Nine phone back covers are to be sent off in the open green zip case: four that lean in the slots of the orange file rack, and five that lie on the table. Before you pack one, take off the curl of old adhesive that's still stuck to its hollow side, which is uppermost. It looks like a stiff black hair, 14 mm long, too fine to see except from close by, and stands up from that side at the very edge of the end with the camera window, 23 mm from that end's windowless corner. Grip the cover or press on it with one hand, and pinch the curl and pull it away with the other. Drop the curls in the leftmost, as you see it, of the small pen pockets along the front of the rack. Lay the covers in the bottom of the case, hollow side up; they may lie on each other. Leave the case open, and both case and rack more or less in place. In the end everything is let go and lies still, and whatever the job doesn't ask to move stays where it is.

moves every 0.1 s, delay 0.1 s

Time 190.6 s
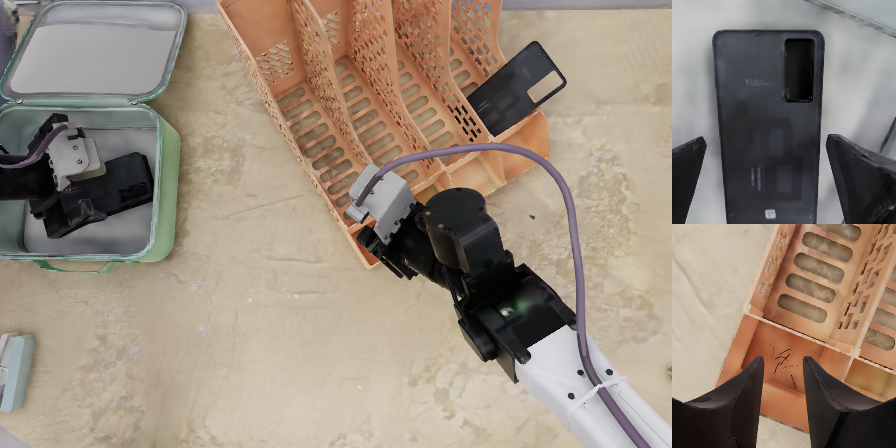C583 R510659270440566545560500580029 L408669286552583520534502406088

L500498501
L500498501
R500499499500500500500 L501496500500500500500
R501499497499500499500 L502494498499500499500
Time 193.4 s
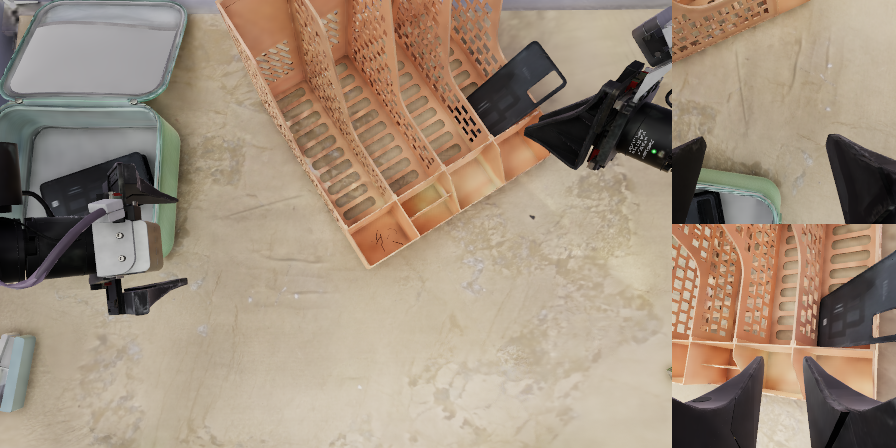C583 R559639302430542558572545554029 L455632262577562515515505401088

R525503521493504514500 L512505494498501496500
R527504521492504514500 L507506496497500497500
R529505521492504515500 L505507497497500498500
R520505516493503512500 L503507498497499498500
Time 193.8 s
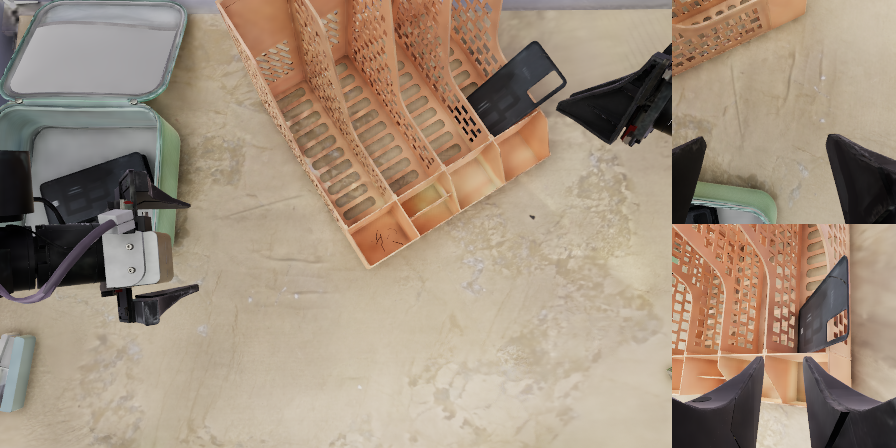C583 R570637311430536562570554548029 L459631260578560514513505401088

R520509515492503512500 L503507498497499499500
R519510515493504511500 L502507498497499499500
R509511519495502509500 L502507498497500499500
R502518518495502507500 L502507498
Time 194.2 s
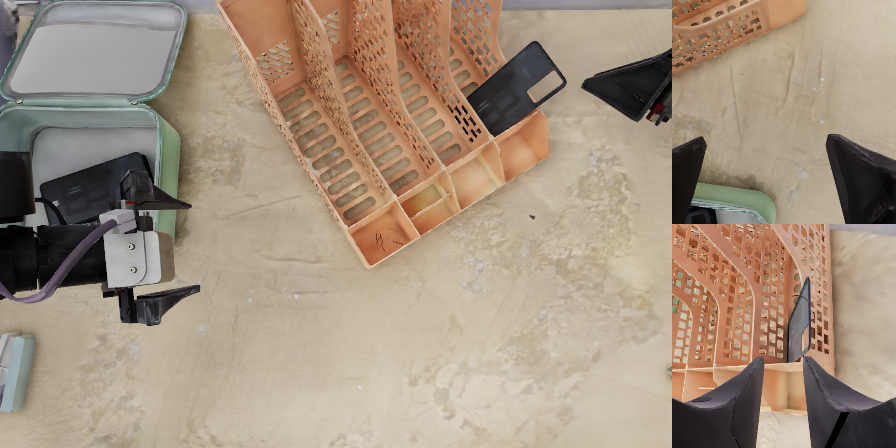C583 R576637316431533564568559543029 L459631260579560514514505401088

R490522515496501506500 L501505499
R483523514497500505500 L501504500
R484520511498500504500 L501503501
R483523509497499503500 L500503501
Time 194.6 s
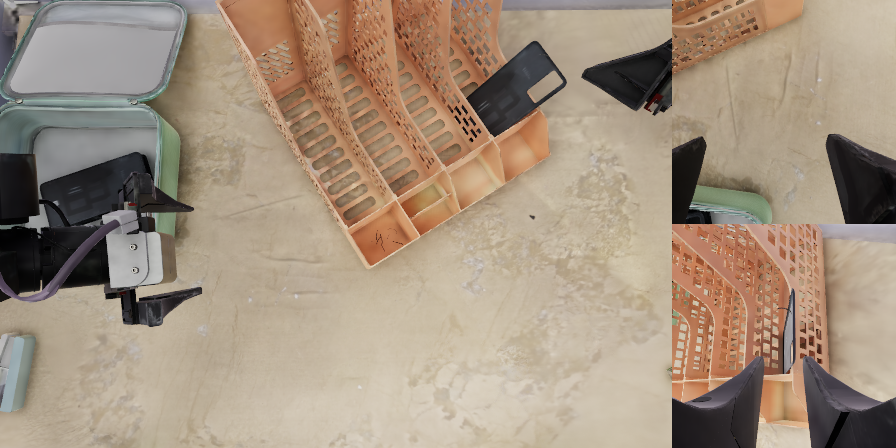C583 R576639319430530565566562542029 L459632259579560513514503401088

R486527507496500502500 L500503501
R490530505494501502500 L500503501
R491531503494501502500 L500503501
R491531502493501502500 L500502501
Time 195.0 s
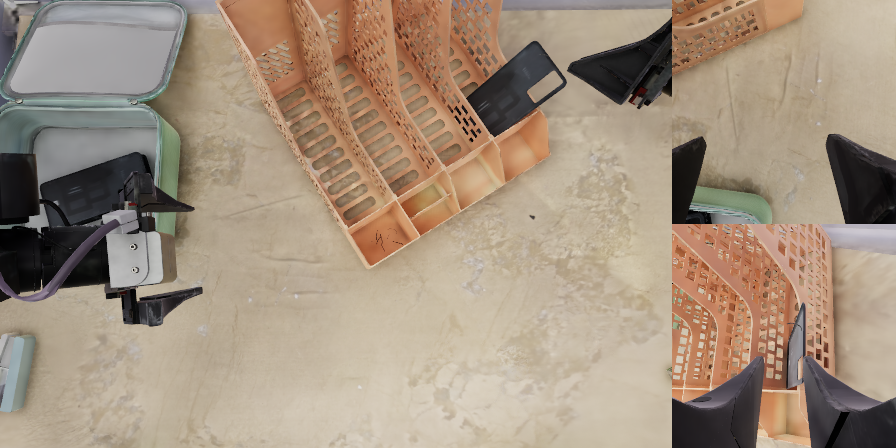C583 R572639321429529565566561544029 L459632259579560513514503401088

R492532501493501502500
R492533501493501502500
R491534500493501502500
R491534500493501502500
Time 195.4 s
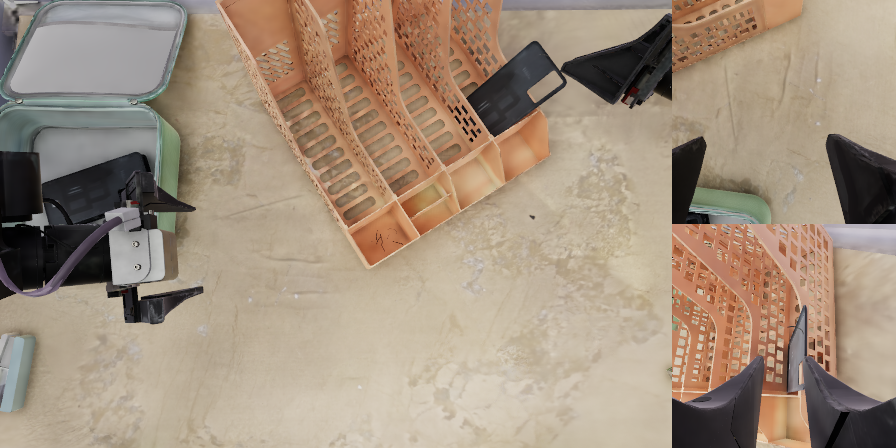C583 R571640322429529565565561544029 L459633259579560512514502401088

R492532499493501502500
R494529500493501502500
R496528500493501502500
R497527500493501502500
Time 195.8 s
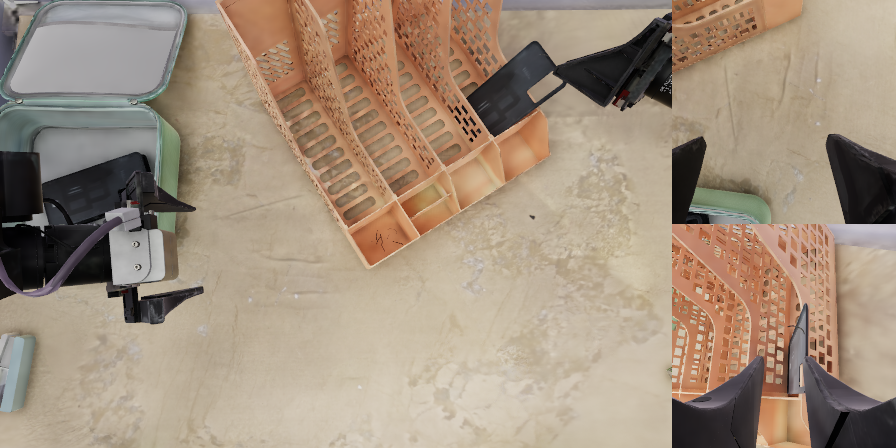C583 R569641322429529564565562544029 L459633259579560512514502401088

R497527500493501502500
R497526500493501502500
R497523499494501502500
R497521498494501502500
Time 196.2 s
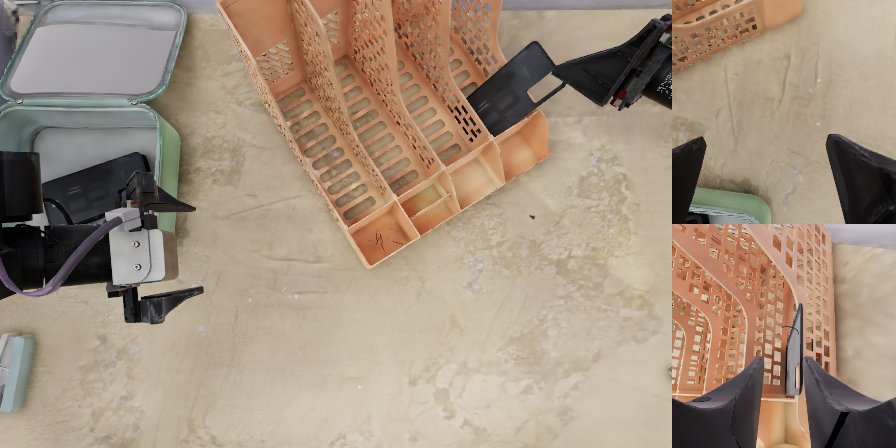C583 R570643322429529565565562544028 L459633259579560512514502401088

R497519496494500501500
R497512497496500501500
hold
R501494499
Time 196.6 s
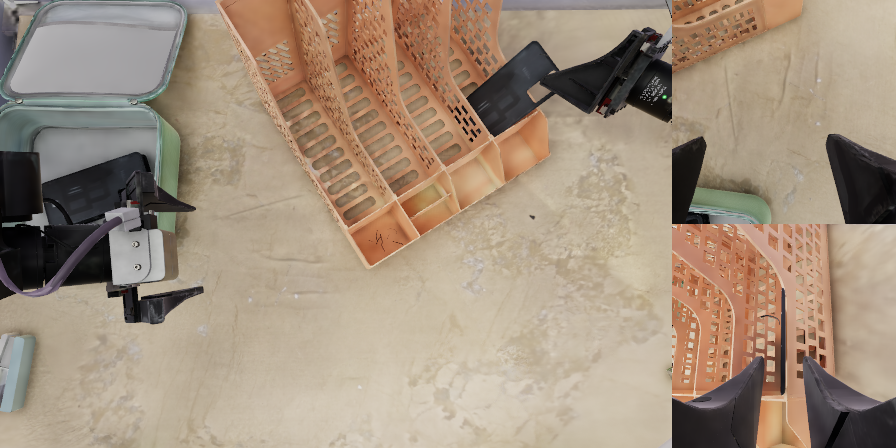C583 R568650322429532563564566539028 L459632260579560512514503401088

R501494499
R501494499
R501494499
R501494500
R500494500
R500494500
R500494500
R500494500
R500494500
R500494500
R500494500
R500494500
R499495500
R499496500
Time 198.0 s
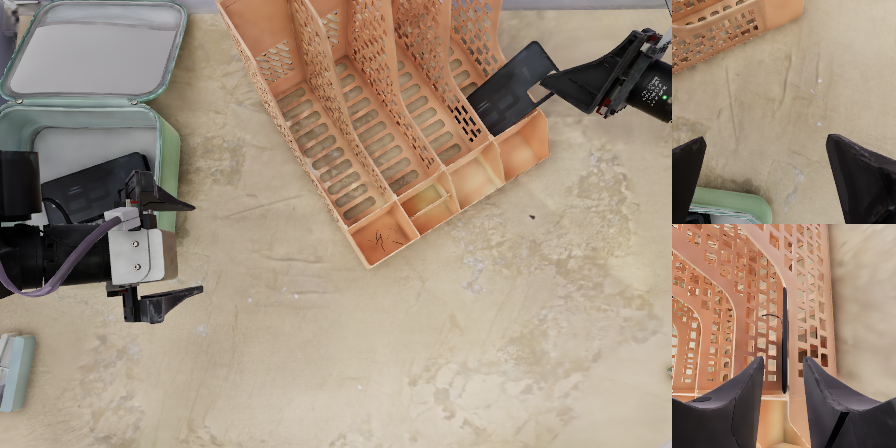C583 R568649321429532563564566539028 L459632260579560513514503401088

hold
hold
hold
hold
R500501500500500500472
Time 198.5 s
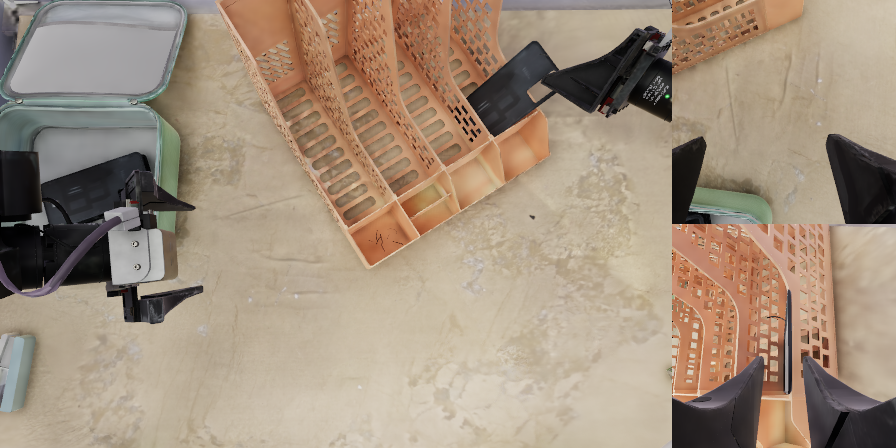C583 R568648321429531563565565540028 L459632260579560513514503401088

R500501500500500500472
R500501500500500500483
hold
hold
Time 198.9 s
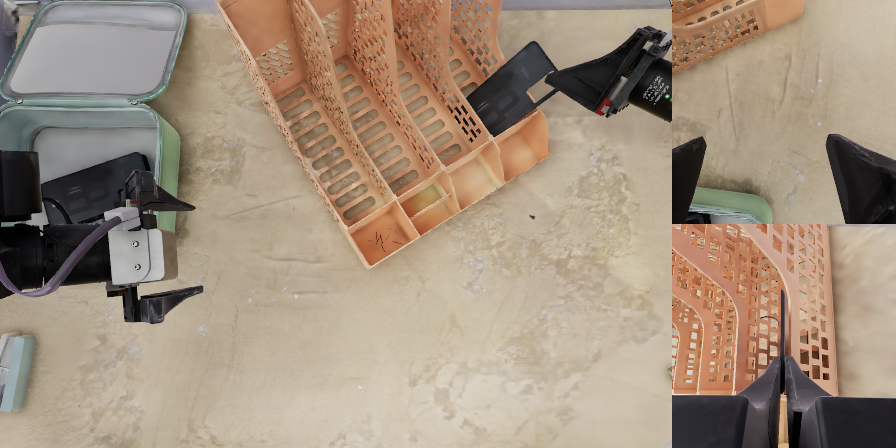C583 R568648321429531563565565540003 L459632260579560513514503401088

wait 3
R500500499499500500498
R500499497498499501498
R503488499497499501498
R505476500496500501498
R504461500496499501498
R504450500
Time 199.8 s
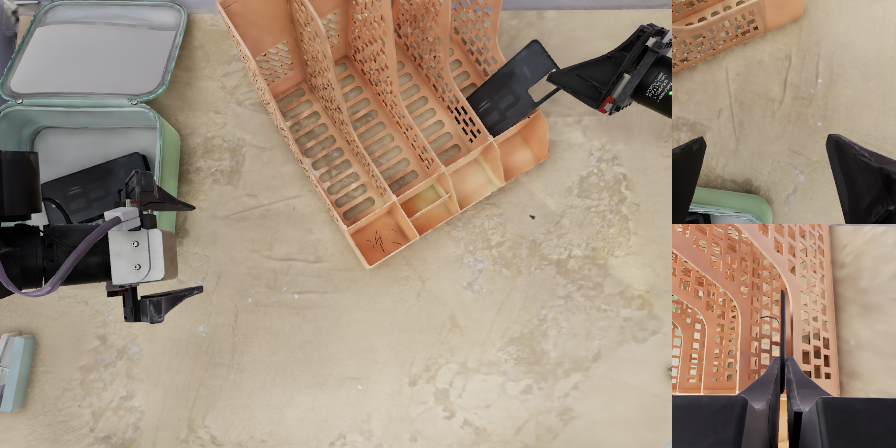C583 R569646322429533563565566538003 L459632260579560513514503401088

R504457499
R504456498
R505455497500500500498
R505458498
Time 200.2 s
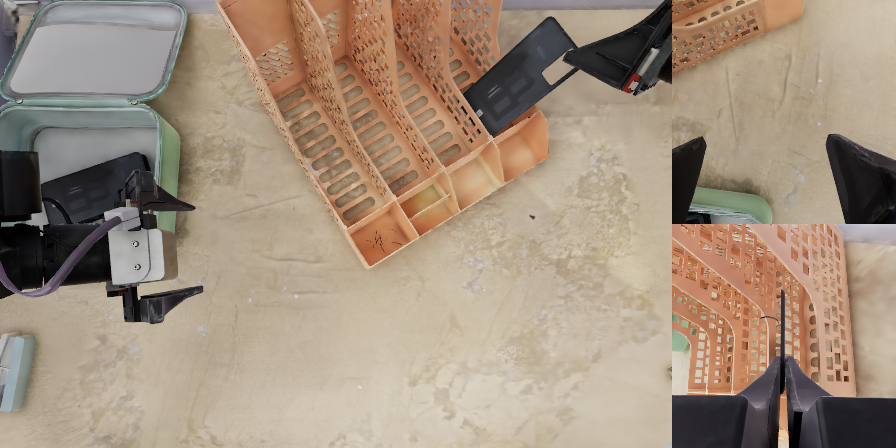C583 R569634322429533562564567538003 L459632260579560513514503401088

R503455499505503500498
R502454499508505500498
R494465487507507502498
R487478477505509503498
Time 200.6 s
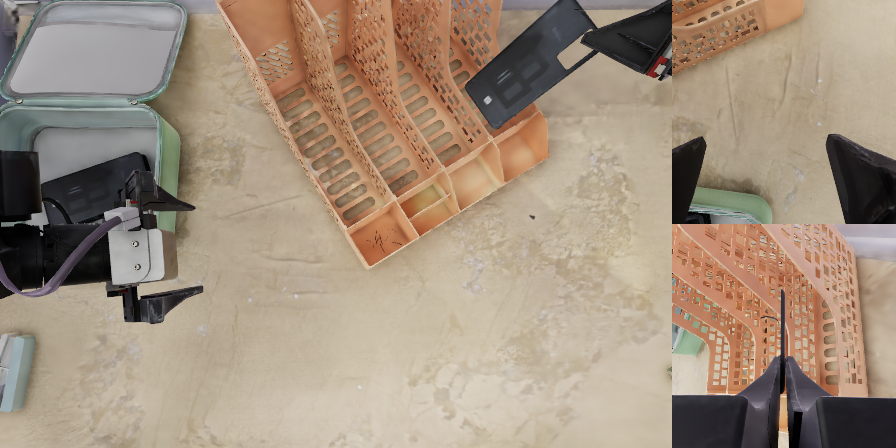C583 R568623322429531564564566539003 L459632260579560513514503401088

R484492474502510504498
R482496476503511504498
R481498479503511503498
R482500478503512503498
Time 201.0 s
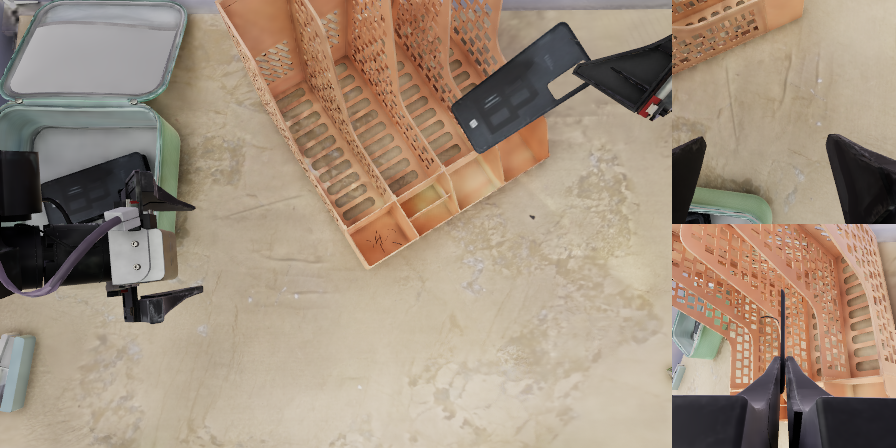C583 R563621309432529568563570533003 L459632260579560513514503401088

R482498478503513504498
R483496478504513504498
R484497479504513504498
R484497479503513504498
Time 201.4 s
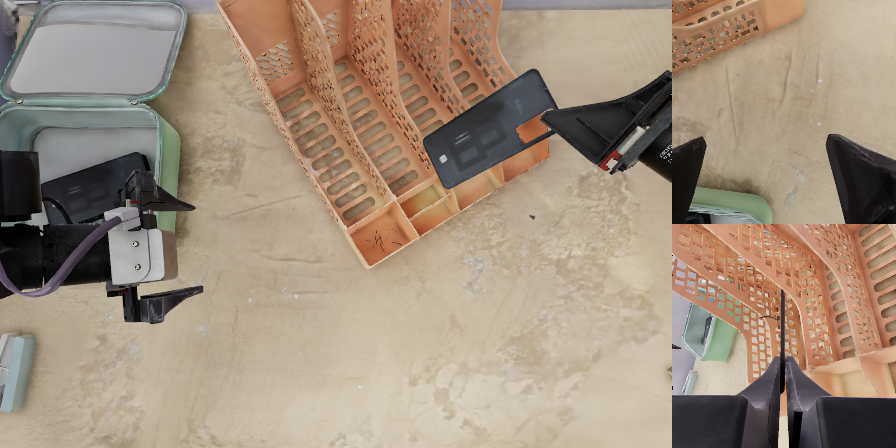C583 R555623297437528572562574526003 L459632260579560513514503401088

R484499478503514504498
R485500479502514504498
R485501478502514504498
R485501479502515504498
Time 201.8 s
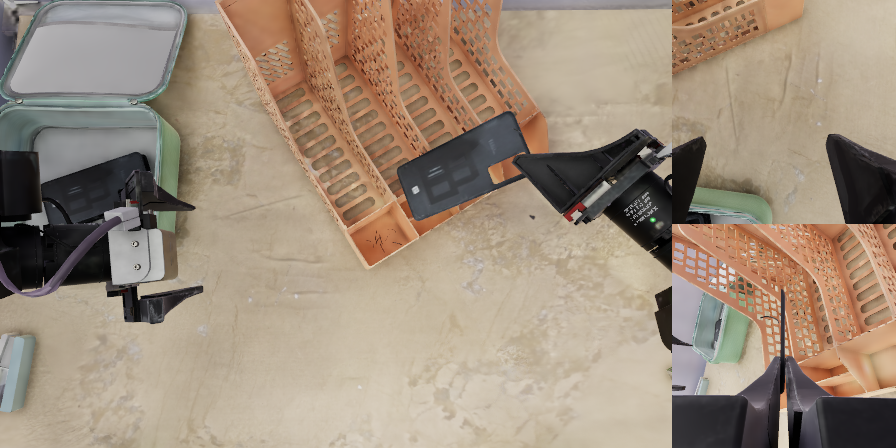C583 R547624285441526576561577520003 L459632260579560513514503401088

R487502480501515504498
R487503479501516505498 L502499500501500499500
R488502479501517505498 L505498499501499498500
R489504480500517505498 L506498499
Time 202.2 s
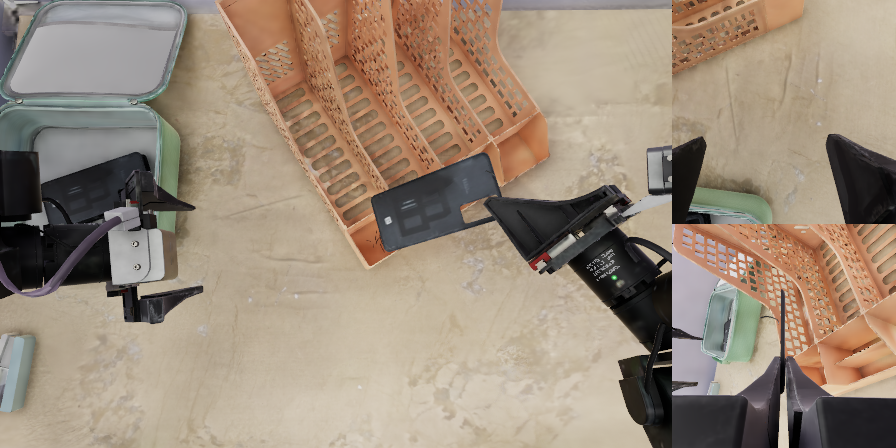C583 R540626274446525580559579515003 L459632260579560513514503401088

R489503480500517505498 L516494494501500495500
R490503480500519505498 L526491488501501493500
R492505482500519504498 L530489484501502492500
R492505481500519504498 L536484481503503490500
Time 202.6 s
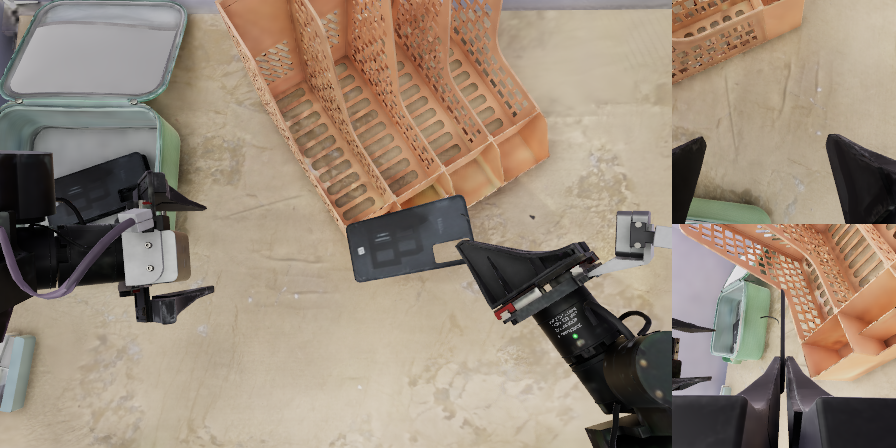C583 R532627262452524584556582509003 L464632259580558512513503401088

R494506482500519504498 L538481481503503490500
R494509481499519504498 L539483479503503489500
R493510479498518504498 L541482478502503489500
R492510480498517504498 L540483478502503489500
